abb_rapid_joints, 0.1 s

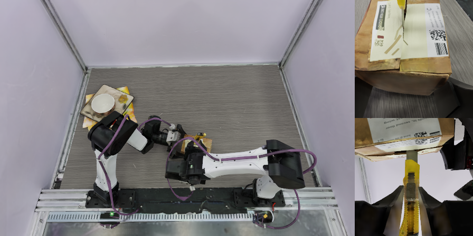R joints 82 92 60 -55 48 -84, 188 -53 151, 74 -6 -67, 20 97 15, 24. L joints -33 115 35 53 65 30, 220 -20 35, -20 -96 -18, -97 22 -9, 81. Camera -171 -2 956, 51 3 -86, 0 -100 -3
T_ROB_R: MoveAbsJ [81.8,91.9,60.0,-54.5,48.1,-84.0], vmax, fine, tool0;
T_ROB_R: g_MoveTo 23.9;
T_ROB_L: MoveAbsJ [-33.4,115.0,34.9,53.3,65.2,30.2], vmax, fine, tool0;
T_ROB_L: g_MoveTo 80.6;

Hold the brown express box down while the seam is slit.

T_ROB_R: MoveAbsJ [81.2,90.4,62.7,-58.2,47.6,-84.3], vmax, fine, tool0;
T_ROB_R: g_MoveTo 0.0;
T_ROB_L: MoveAbsJ [-33.5,115.1,34.8,53.4,65.8,30.9], vmax, fine, tool0;
T_ROB_L: g_MoveTo 70.5;
